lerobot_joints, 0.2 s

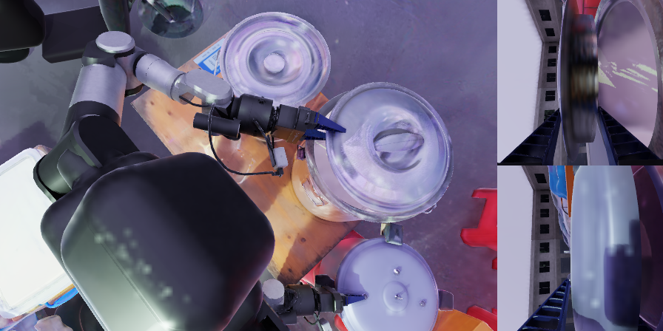R joints 25 -21 20 -88 -79 -60 -43, 242 -455 66, 70 -70 -10, -7 8 -99, 35. L joints -43 61 -47 -133 -3 22 113, 411 -44 400, 54 -84 -7, -4 6 -100, 50. Camera 130 -58 958, 15 17 -97, 74 -67 0
{"right_j1.pos": 24.5, "right_j2.pos": -21.3, "right_j3.pos": 20.5, "right_j4.pos": -87.6, "right_j5.pos": -79.5, "right_j6.pos": -60.3, "right_j7.pos": -42.8, "right_grip.pos": 34, "left_j1.pos": -43.0, "left_j2.pos": 60.8, "left_j3.pos": -47.0, "left_j4.pos": -132.8, "left_j5.pos": -2.7, "left_j6.pos": 21.7, "left_j7.pos": 113.4, "left_grip.pos": 49}

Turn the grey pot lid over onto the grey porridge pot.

{"right_j1.pos": 23.7, "right_j2.pos": -20.9, "right_j3.pos": 20.8, "right_j4.pos": -85.5, "right_j5.pos": -79.3, "right_j6.pos": -60.4, "right_j7.pos": -41.8, "right_grip.pos": 0, "left_j1.pos": -42.8, "left_j2.pos": 61.0, "left_j3.pos": -47.1, "left_j4.pos": -132.7, "left_j5.pos": -2.8, "left_j6.pos": 21.8, "left_j7.pos": 113.4, "left_grip.pos": 8}
